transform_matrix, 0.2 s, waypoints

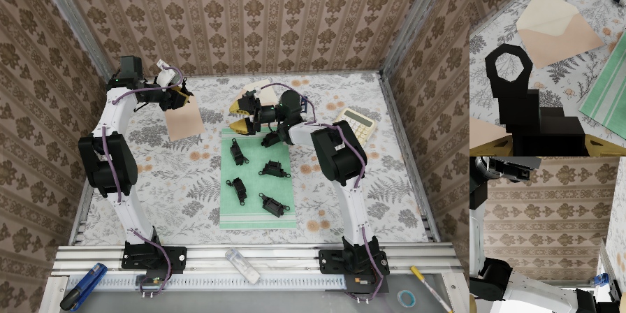R 405 60 182, -17 98 6, -5 6 -100, 78. L 490 230 198, 43 -70 -57, -82 -56 7, 30. Camera -146 -2 943, 47 6 -88, 3 -100 -5
right matrix: 0.984 -0.046 -0.174 0.405 0.176 0.056 0.983 0.060 -0.035 -0.997 0.063 0.182; gripper: 0.078
left matrix: 0.369 -0.823 0.432 0.490 -0.444 -0.564 -0.696 0.230 0.816 0.065 -0.574 0.198; gripper: 0.030

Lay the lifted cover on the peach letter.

right matrix: 0.984 -0.048 -0.174 0.405 0.176 0.053 0.983 0.060 -0.038 -0.997 0.061 0.182
left matrix: 0.557 -0.770 0.312 0.484 -0.558 -0.625 -0.546 0.250 0.615 0.130 -0.778 0.152; gripper: 0.000
